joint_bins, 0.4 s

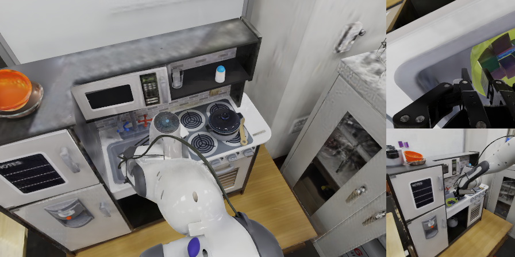R joints -11 47 5 -90 5 153 13, 773 -85 -9, 32 7 -95, 40 89 20, 20. Camera 224 -4 867, 57 -23 -79, -38 -92 -1

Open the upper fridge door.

137 89 127 104 121 110 132 57
